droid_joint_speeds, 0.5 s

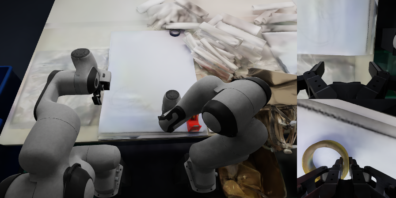R joints 4 0 27 -167 -1 168 152, 285 -105 40, 0 0 -100, -26 97 0, 12. L joints 0 -40 -1 -153 0 113 45, 334 278 301, 0 2 -100, -100 2 0, 85. Camera -148 31 1096, 49 -2 -87, -5 -100 -1

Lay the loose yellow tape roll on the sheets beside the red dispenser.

[0.00, 0.00, 0.00, 0.00, 0.00, 0.00, 0.00, 1.00, 0.00, 0.00, 0.00, 0.00, 0.00, 0.00, 0.00, 0.00]
